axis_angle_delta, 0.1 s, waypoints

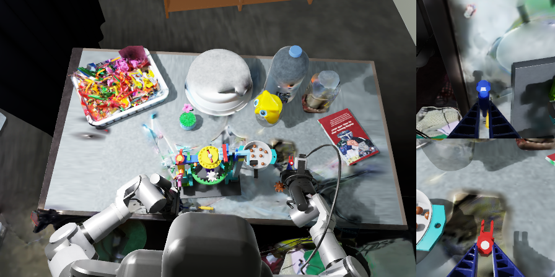R 503 -358 59, 83 3 -56, 4 -100 0, 18. L 303 84 44, 6 -28 -96, 100 0 6, 12. Camera 39 -12 1326, 40 0 -91, 5 -100 2

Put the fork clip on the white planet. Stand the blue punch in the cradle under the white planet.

right position: -3.3 5.8 2.0; rotation: 0.01 -0.01 1.00 9.4; gripper: 0.4
left position: 0.2 -0.2 0.2; rotation: -0.07 -0.49 -0.87 11.7; gripper: 0.0
